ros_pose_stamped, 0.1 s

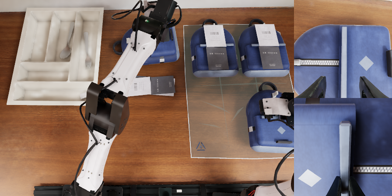R 280 -366 112, -5 -1 -100, 100 0 -5, 9. L 564 76 144, 55 9 -83, 17 -98 0, 37. Camera 59 55 896, 32 3 -95, 5 -100 -2
right_pose: {position: {x: 0.2797, y: -0.3661, z: 0.1121}, orientation: {x: -0.707, y: -0.707, z: 0.019, w: 0.015}}
right_gripper: {position: 0.0089}
left_pose: {position: {x: 0.5644, y: 0.0759, z: 0.1442}, orientation: {x: -0.953, y: -0.083, z: -0.291, w: 0.024}}
left_gripper: {position: 0.0371}

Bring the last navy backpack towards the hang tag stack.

right_pose: {position: {x: 0.2931, y: -0.3775, z: 0.1133}, orientation: {x: -0.689, y: -0.725, z: 0.004, w: 0.000}}
right_gripper: {position: 0.0000}
left_gripper: {position: 0.0374}
